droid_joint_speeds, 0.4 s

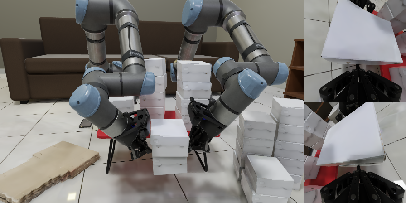R joints -84 -134 -86 -73 128 -78, 596 -152 211, -37 57 -73, 86 -8 -50, 0. L joints -91 -134 -82 -76 65 93, 611 -15 217, -34 -42 -84, -94 8 34, 1. Camera 1203 -216 569, -95 12 -28, 12 99 1

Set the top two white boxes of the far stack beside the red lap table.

[-0.01, -0.09, 0.01, 0.08, 0.00, -0.01, 1.00, -0.01, -0.08, -0.02, 0.12, -0.02, -0.03, 1.00]
